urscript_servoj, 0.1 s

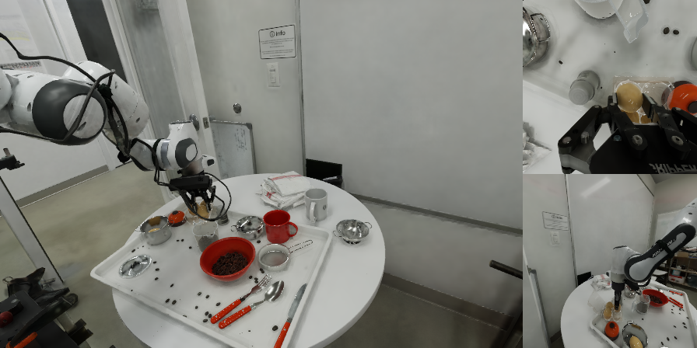R joints 7 68 11 -70 -16 137 -9, 708 189 63, 1 0 -100, -52 86 0, 40. Camera 137 -514 610, 73 52 -44, 53 -84 -11
servoj([0.1151, 1.1853, 0.1926, -1.2163, -0.2758, 2.3875, -0.1514])
rq_move(134)

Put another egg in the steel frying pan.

servoj([0.0913, 1.0557, 0.2091, -1.3426, -0.2673, 2.3767, -0.1526])
rq_move(255)
